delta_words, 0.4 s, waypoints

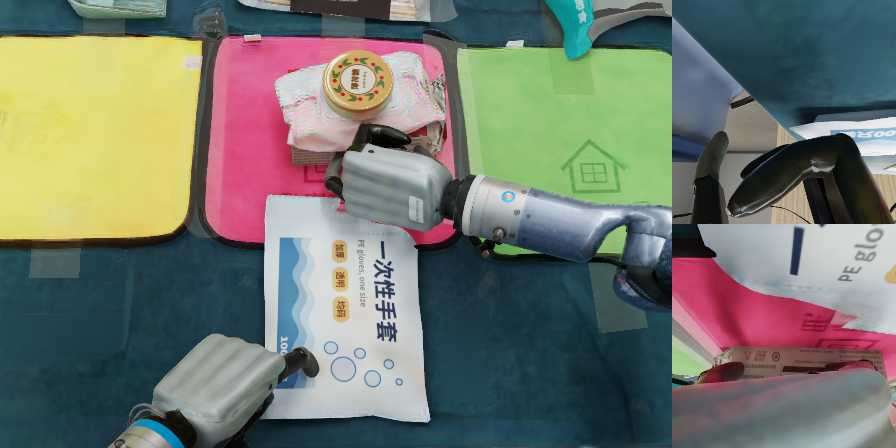R 59 723 479, -1 68 73, -100 4 -5, 74, tips -12 81 132, -20 143 144, -28 81 97, -43 83 85, -57 80 72. L -36 739 183, 64 73 -24, 29 5 95, 103, tips 14 64 142, 18 158 142, 37 81 103, 46 81 82, 59 86 68. Camera 755, 1 88 48, 100 -2 0

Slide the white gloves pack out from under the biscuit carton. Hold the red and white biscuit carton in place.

R right 1 down 1 tipaway 0 open 1 L left 2 up 10 near 3 tipaway 0i500499500
